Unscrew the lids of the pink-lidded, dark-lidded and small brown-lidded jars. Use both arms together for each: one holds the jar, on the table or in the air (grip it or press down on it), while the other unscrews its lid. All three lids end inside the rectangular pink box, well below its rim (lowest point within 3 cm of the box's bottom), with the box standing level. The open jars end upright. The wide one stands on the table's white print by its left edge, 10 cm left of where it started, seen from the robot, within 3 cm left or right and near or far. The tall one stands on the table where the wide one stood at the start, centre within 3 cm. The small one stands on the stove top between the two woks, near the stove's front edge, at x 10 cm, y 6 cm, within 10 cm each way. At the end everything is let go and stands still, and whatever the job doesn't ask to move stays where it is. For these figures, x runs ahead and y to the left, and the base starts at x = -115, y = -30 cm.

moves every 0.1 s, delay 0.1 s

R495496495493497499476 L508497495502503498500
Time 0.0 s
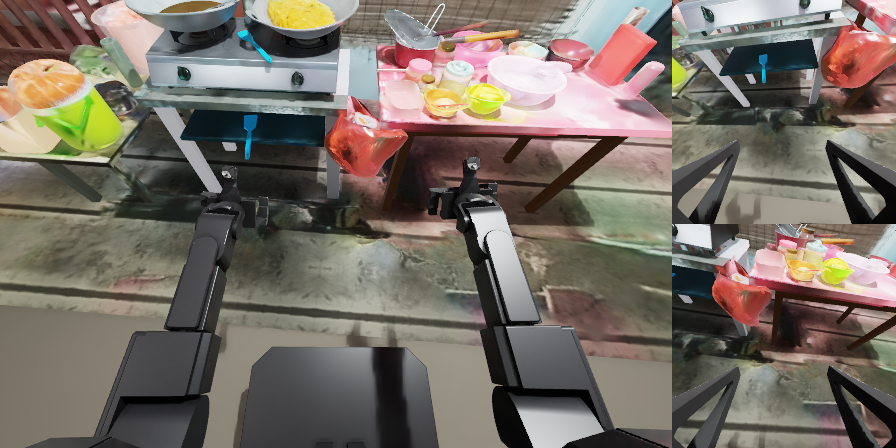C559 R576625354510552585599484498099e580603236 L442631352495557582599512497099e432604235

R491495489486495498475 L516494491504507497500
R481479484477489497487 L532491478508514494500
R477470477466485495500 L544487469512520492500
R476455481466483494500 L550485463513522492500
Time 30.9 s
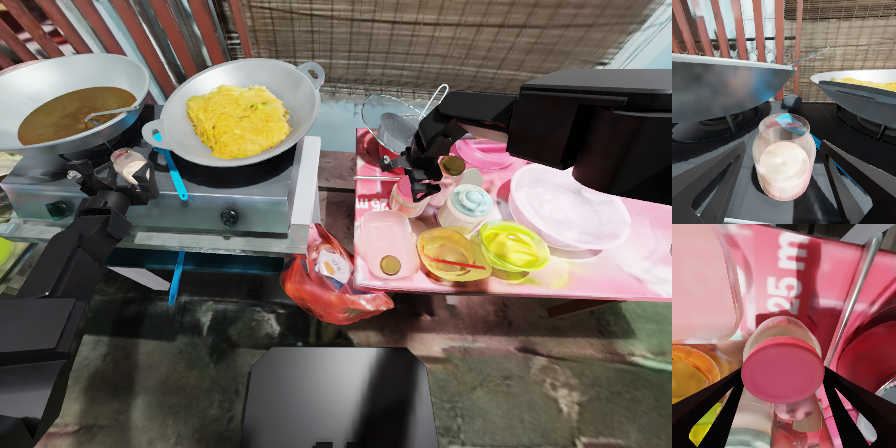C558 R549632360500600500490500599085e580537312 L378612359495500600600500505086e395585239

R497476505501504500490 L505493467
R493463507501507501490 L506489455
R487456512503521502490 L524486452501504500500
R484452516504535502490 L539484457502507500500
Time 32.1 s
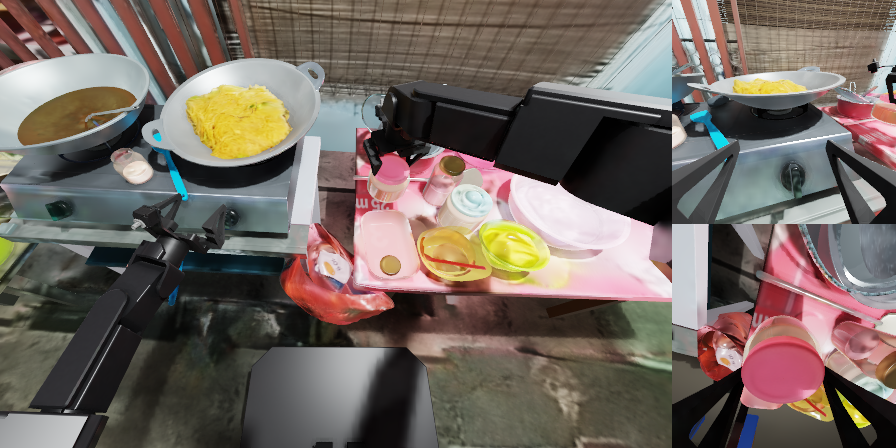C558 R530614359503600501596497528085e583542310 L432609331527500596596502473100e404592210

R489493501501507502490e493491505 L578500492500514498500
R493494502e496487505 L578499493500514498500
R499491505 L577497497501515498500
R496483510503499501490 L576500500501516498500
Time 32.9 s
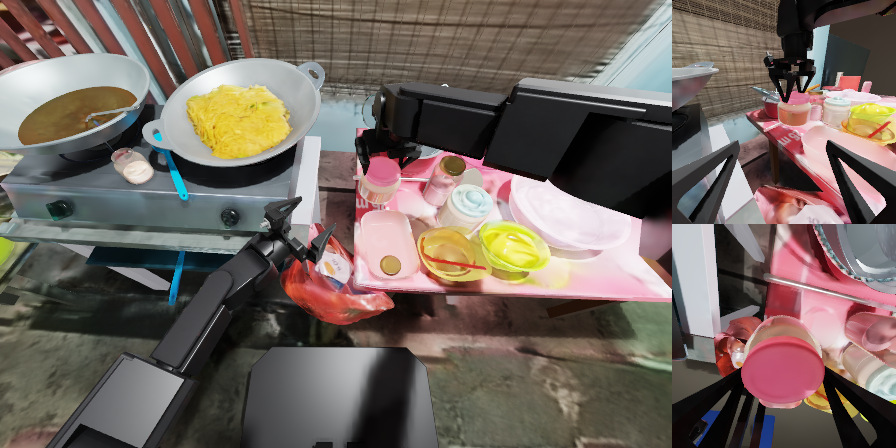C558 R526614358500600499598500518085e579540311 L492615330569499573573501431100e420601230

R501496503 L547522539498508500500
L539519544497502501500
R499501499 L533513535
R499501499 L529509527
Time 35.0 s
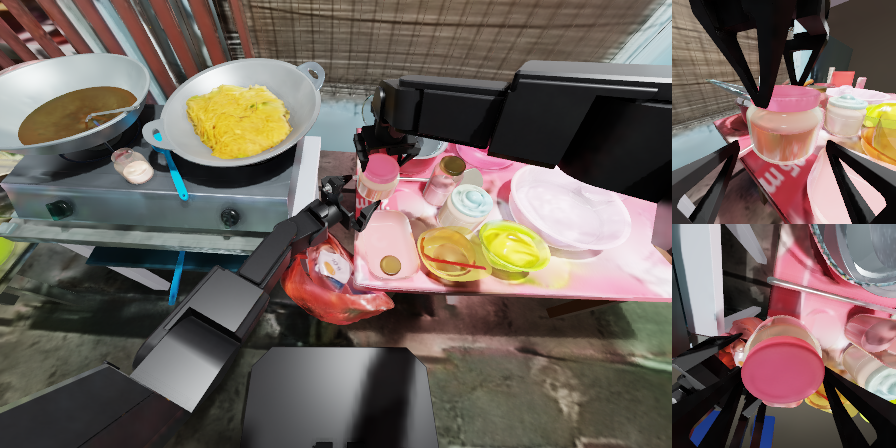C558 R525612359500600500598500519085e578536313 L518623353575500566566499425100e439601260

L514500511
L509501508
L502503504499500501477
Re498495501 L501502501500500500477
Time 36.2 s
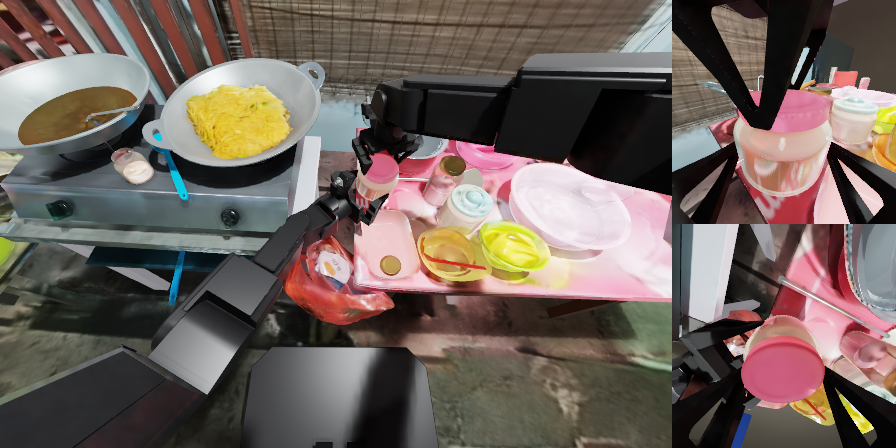C558 R525613359500600501589500546085e579532313 L522624357575500566566500425097e444599266

R500499498500458500490
R500499498499459500490
R500499499499459500490
R499500500500460500490
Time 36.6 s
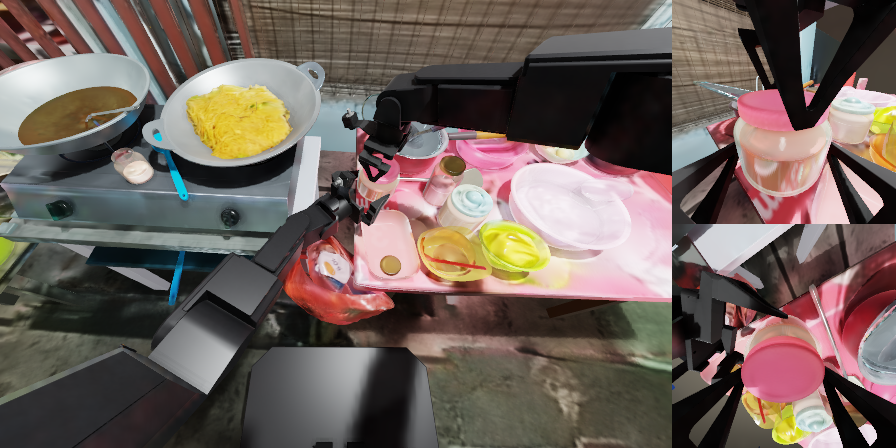C558 R525613358499600501543500590085e578528314 L523623357576500565565499424097e444599266

R496500499500461499490e484496505 Le496497504
R497496499499471499490e488497503 Le496497504
R495496498498482502490 L499497501
R500489501499492501490 L496494504
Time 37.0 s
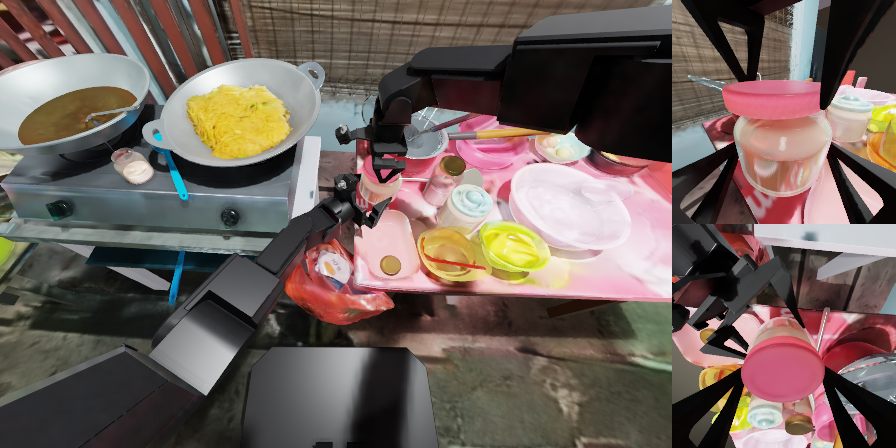C558 R524611358501600500492500600085e574525316 L525625356576501565565498424097e444599266

R501481501 L497495504
R500484501 L499496502
R500492498 L500497501
R501500495 L500498500
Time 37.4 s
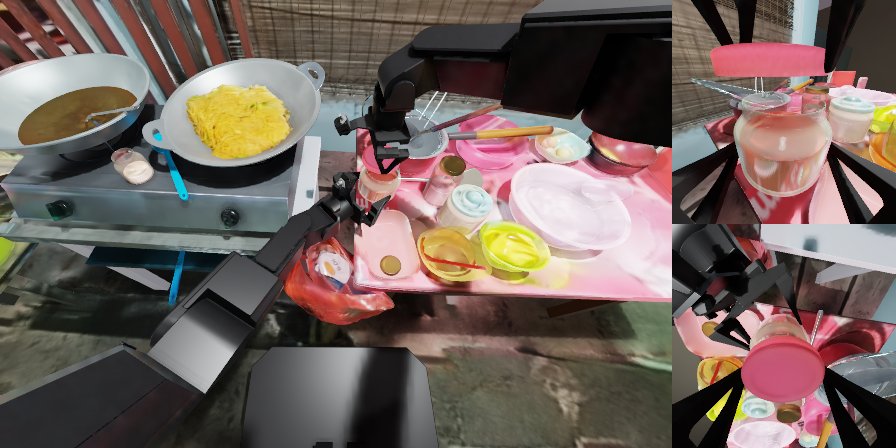C558 R524605359501600501488499599085e573521316 L524624356576501565565499424097e444599266

R501501495 L500498500
R502501496
R503502497
R503502498
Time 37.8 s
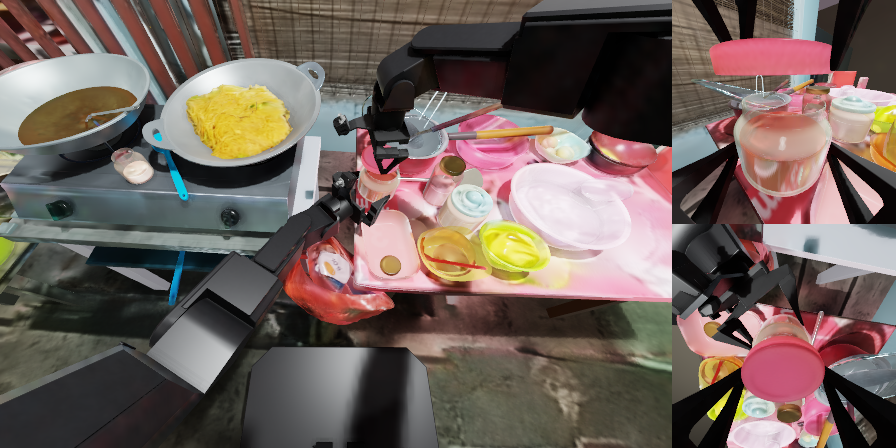C558 R523605358501600501488499599085e574521316 L523624357576501565565499424097e443599266

R503502498
R504502498
R504502498
R502501498
R500501498
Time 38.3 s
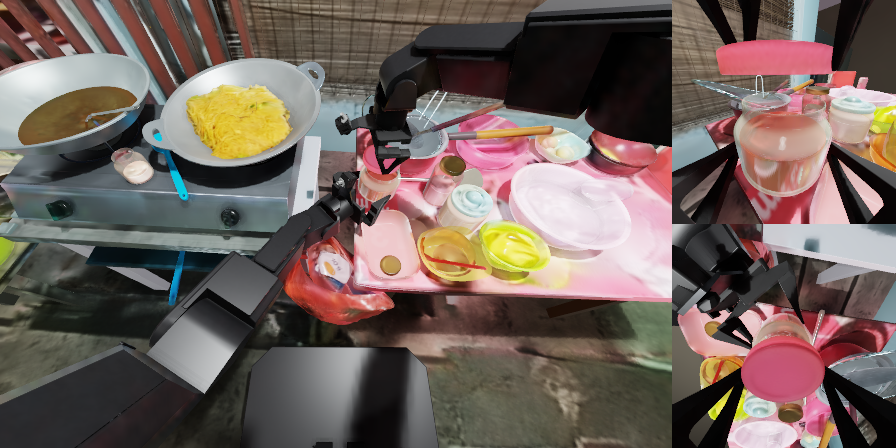C558 R524605358500600500489500599085e574521316 L524624357576501565565499424097e443599266

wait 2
L494499492
L487499484
R502502490 L470501464
R503503482 L457509447
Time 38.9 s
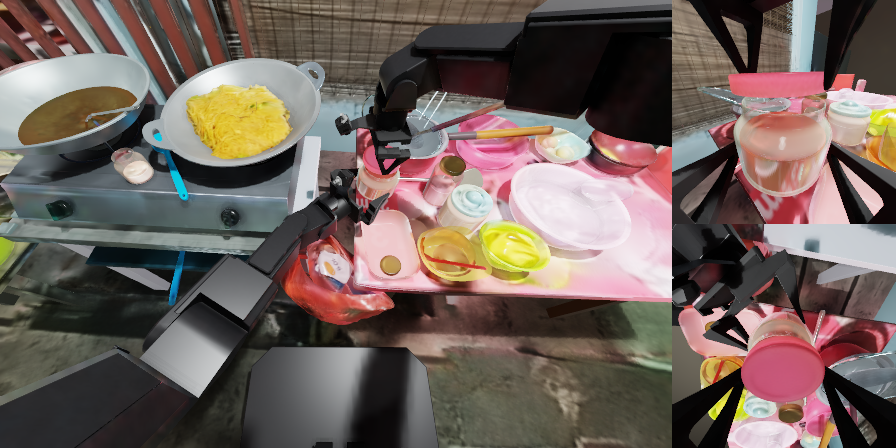C558 R524605358500600500489500599085e576521315 L521621354576499565565500424097e439599262

R507504461 L446505443
R509506446500500500490 L443495449
R507516436 L443484459
R504526435497497501490 L442480464
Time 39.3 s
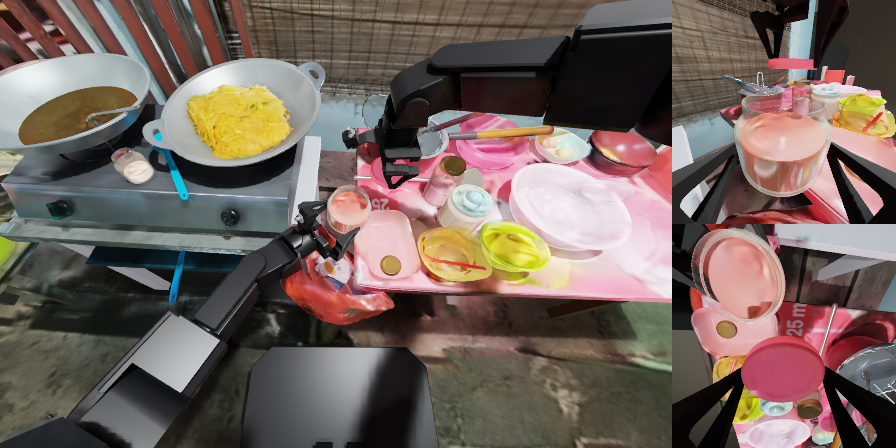C558 R528605346500600503493497600085e586522312 L502623332576501565565498424097e422601241

R501545449497498500490e516539488 L455486475
R500557463497497500490e505547490 L468491483
R498562478497500501490 L486497491
R499559491 L495498495
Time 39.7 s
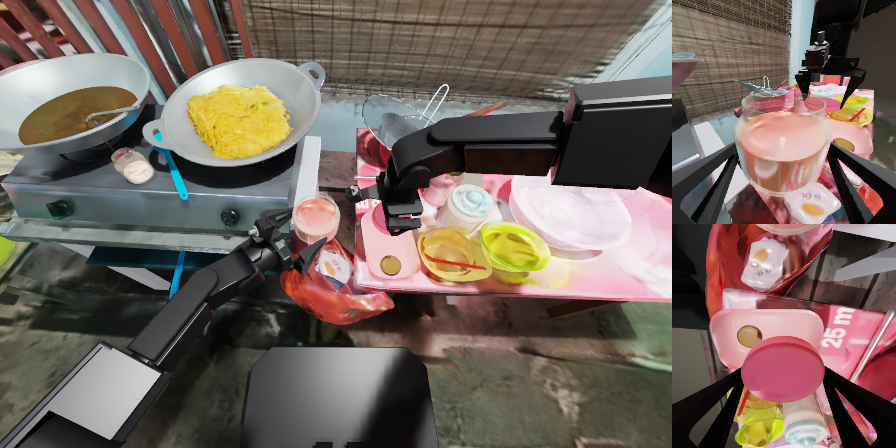C558 R530623328500600500489500599085e593535308 L486618324576500565565500424097e409596230

R498549500 L496502498
R496544498 L496503498
R496529499 L496503498
R499518500 L496503498
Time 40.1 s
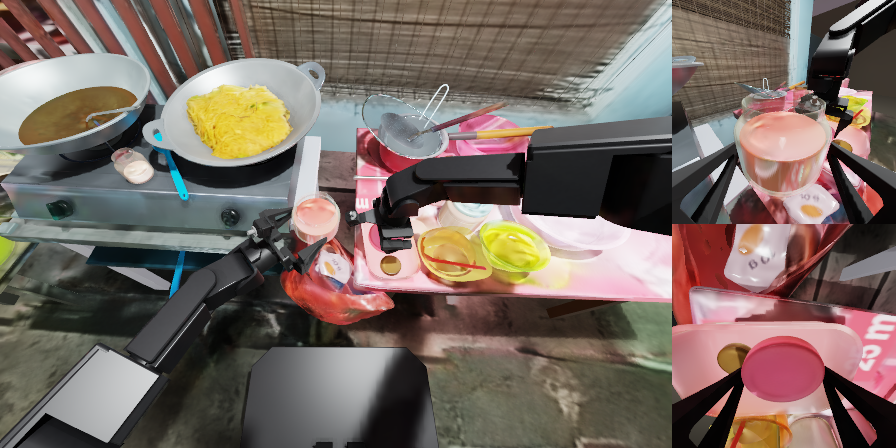C558 R530641327499600500491500600085e589545307 L486617323576500565565500424097e409596230

R497509501500500500514 L497503499
R495506499500500500514 L498501500
R494505498500499500512 L498501500
R494504497
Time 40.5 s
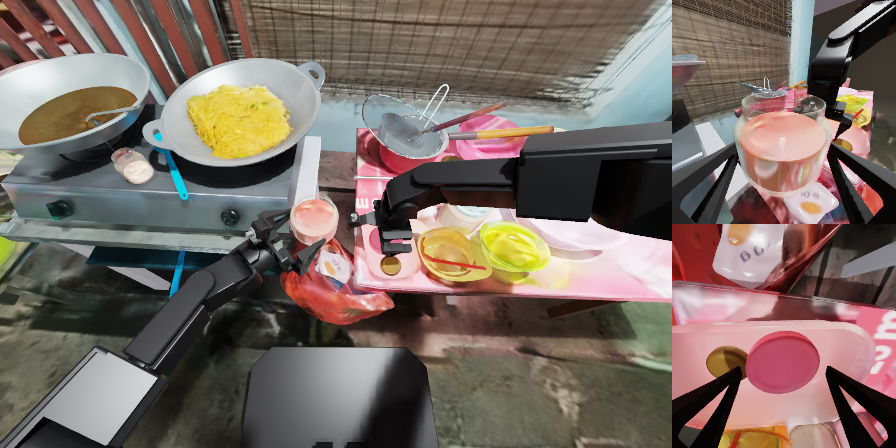C558 R531643328500600501492499600096e588547306 L485617323576500565565500424097e409596229

R494504497
R494504497
R496503498
R499495501
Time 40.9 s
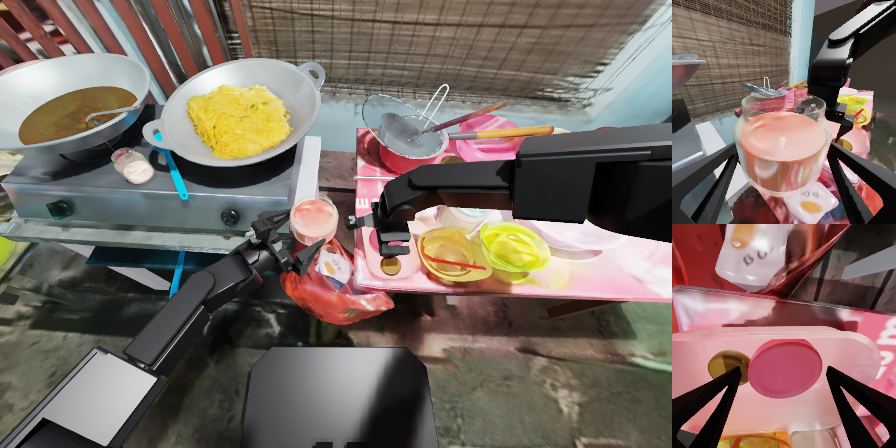C558 R530644327500600500491500600096e587547307 L485618323576500565565500424097e409596229

R502487502
R502464503 L500500501
R501442503e525474497 L501501501
R502422514503500502500e530464497 L512504508
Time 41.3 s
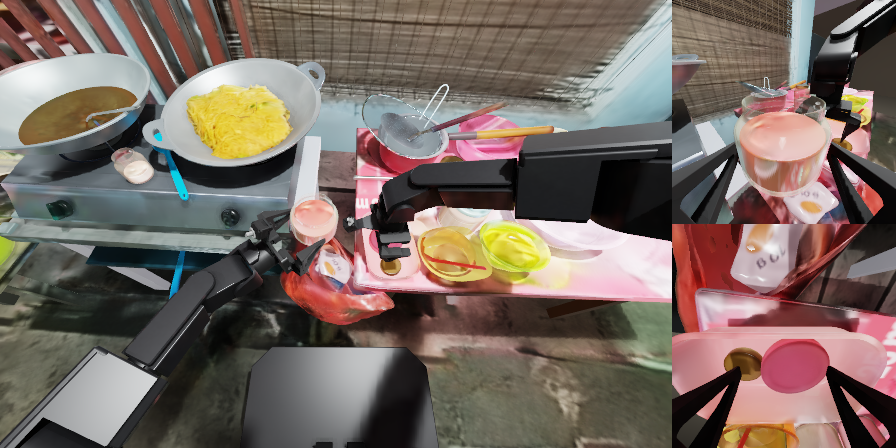C558 R530639324502600498490503600096e588545307 L485618323576500565565500424097e409597229

R499418513503500503500 L524507515
R495427523503498503500 L547509527
R494436535503497502500 L562509535
R494458555503499500500 L563506544
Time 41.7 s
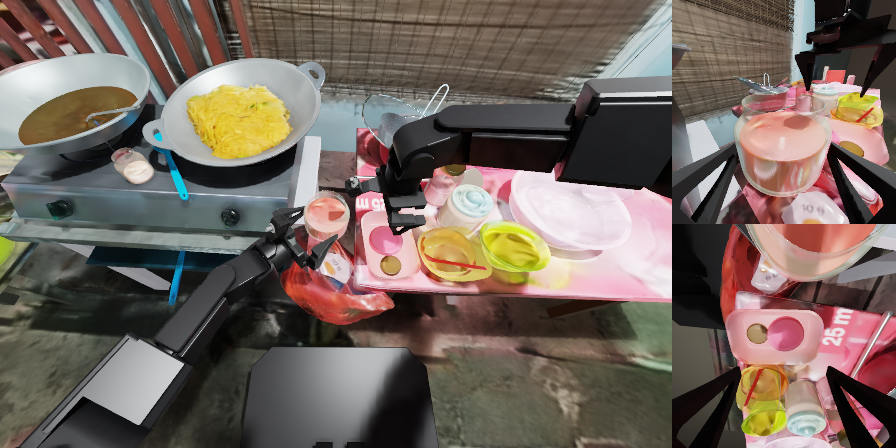C558 R529612329500600497488503599096e594532307 L495622329575501566566500425097e417600236

R489474567503500501500 L556505547
R488488565503503500500 L546504550
R493493561503505500500 L543503549
R498499543502504500500 L534503536
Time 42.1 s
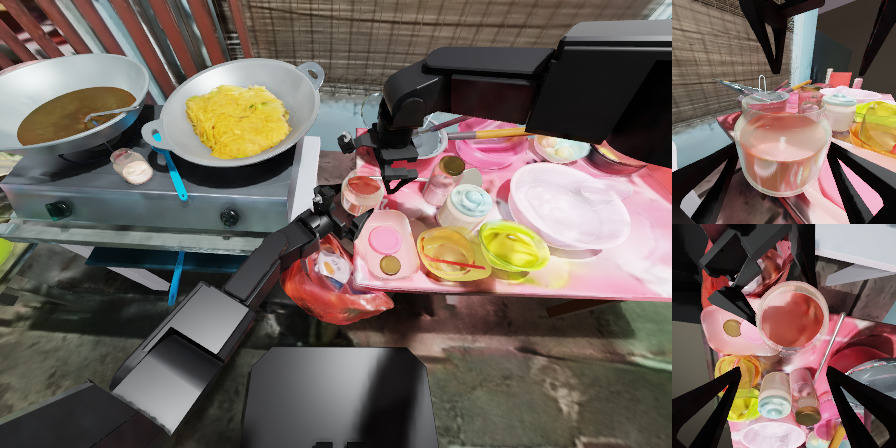C558 R525606349500600497485502599096e583526313 L514623348575499566566499425097e435602255

R502504528503504499500 L526503523
R503504513 L514504509
R500503506 L509502503
R499502501 L507498500
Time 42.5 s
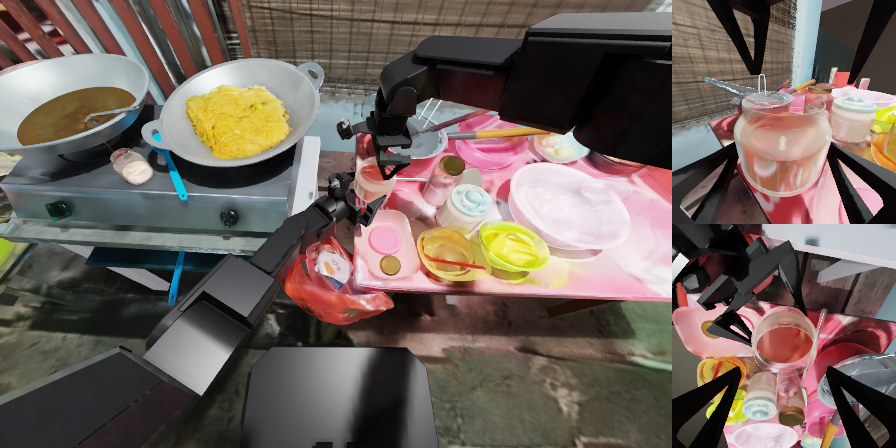C558 R525607358501600501488500599096e576526315 L521625357575501566566498425097e442599265

R498501499 L507495501
L507495500
L507495500
L506495501
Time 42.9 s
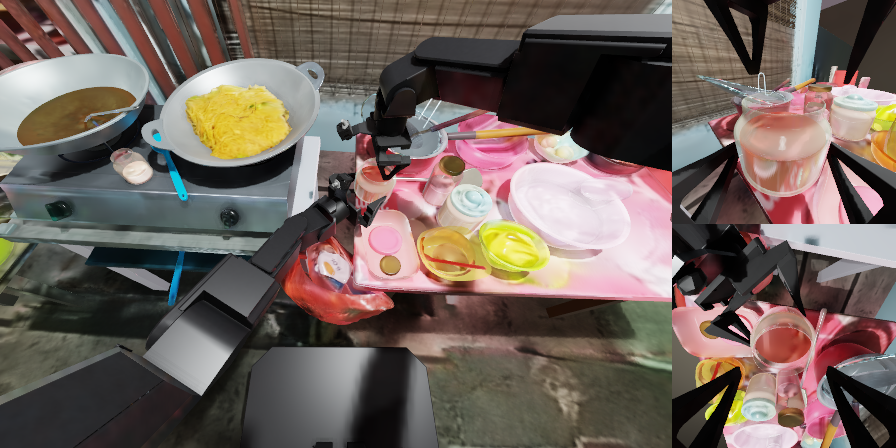C558 R525608359501600501489500599096e576527315 L521625356575501566566498425097e442599266

L504495502
L502497501
hold
hold
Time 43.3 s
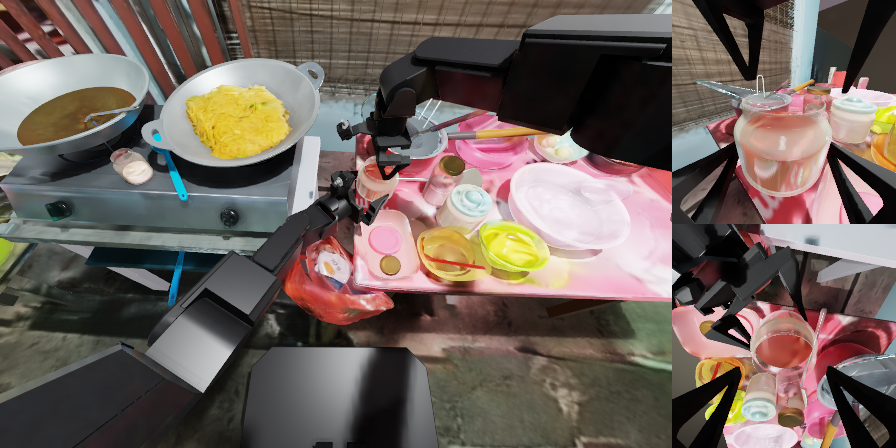C558 R525608359501600501489500599096e576527315 L523624357576501565566499424097e443598267

hold
R499503500
R500507500
R500513500
R502515501
R502511501
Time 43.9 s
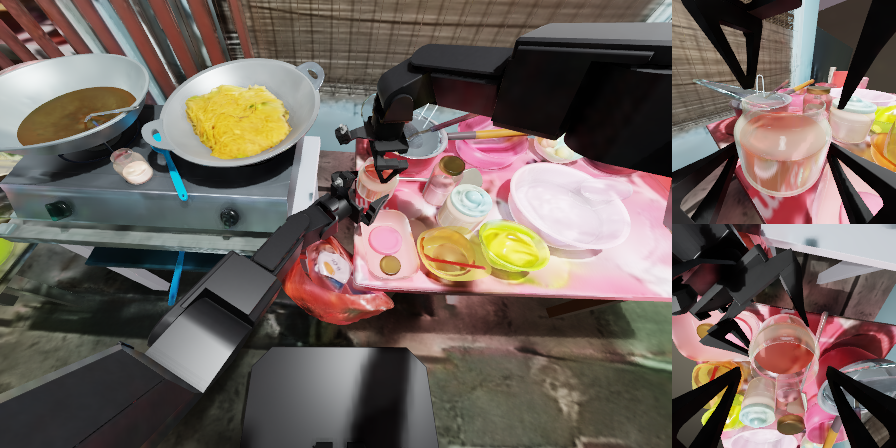C558 R524611358500600501488499599096e575528315 L523624357576501565565499424097e443598267

R503505501
R503501502
R503500502
R503500502
R503500502
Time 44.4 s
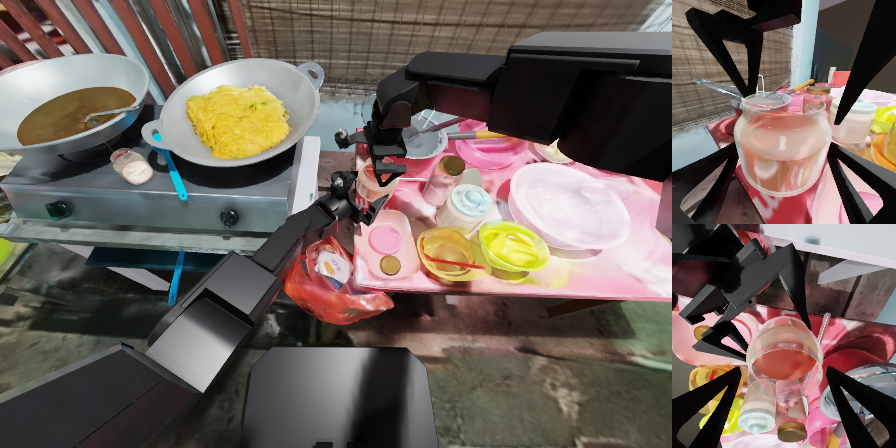C558 R524613358500600500488500599096e574530315 L523624357576501565565499424097e443598267

R502500501
hold
hold
R501500500500500500462
R501500500500500500462
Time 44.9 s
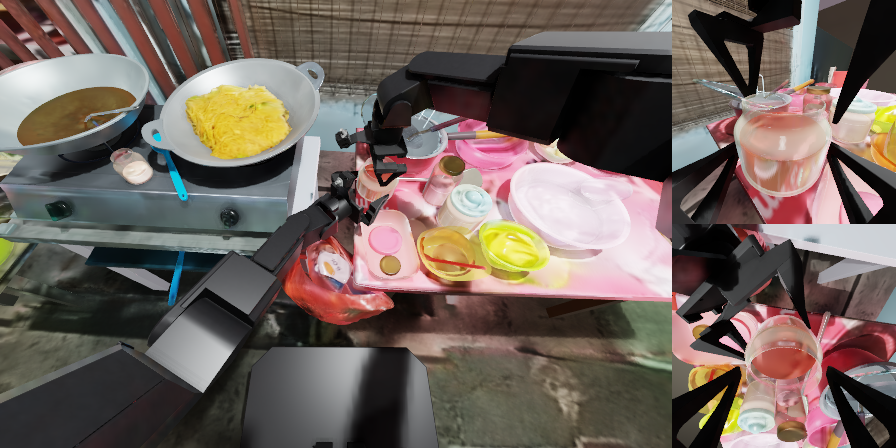C558 R524613358500600501488499599090e574530315 L523624357576501565565499424097e443598267

R501500500500500500476
R501499500500500500480
R501499500500500500480
R501499500500500500480
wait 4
L500499500500500500514
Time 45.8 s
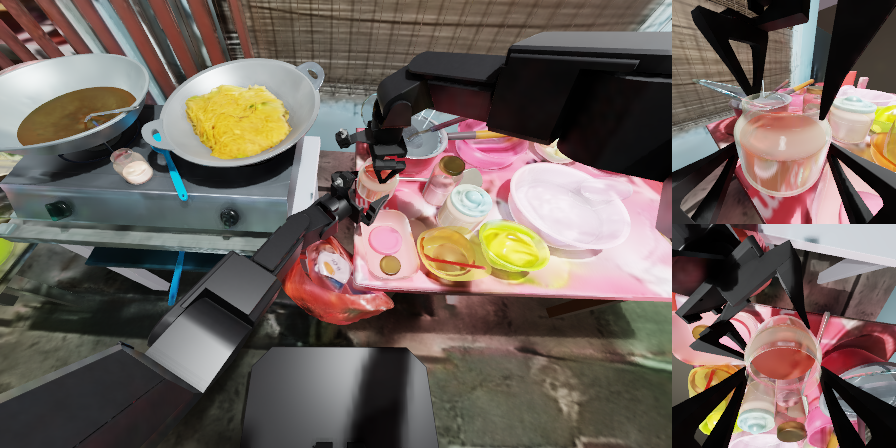C558 R524613359500600501488499599079e574530315 L523624357576501565565499424097e443598267

L500499500500500500505
hold
hold
L499502500
